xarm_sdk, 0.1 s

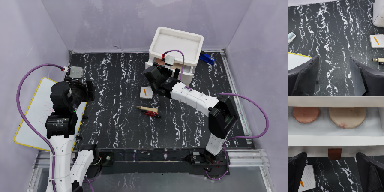R 400 -87 205, 87 -35 -34, -36 -93 3, 84. L 251 286 323, 94 -14 -31, -14 -99 -1, 54. Camera -178 32 975, 50 0 -87, -1 -100 -1
right.set_servo_cartesian([399.7, -86.8, 205.0, 175.5, -69.8, -16.8])
right.set_gripper_position(784)
left.set_servo_cartesian([251.1, 285.6, 322.9, -179.0, -71.9, -9.2])
left.set_gripper_position(502)

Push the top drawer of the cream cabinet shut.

right.set_servo_cartesian([430.2, -96.6, 201.2, 175.1, -69.5, -15.3])
right.set_gripper_position(778)
left.set_servo_cartesian([251.0, 285.6, 322.8, -179.0, -71.9, -9.2])
left.set_gripper_position(505)
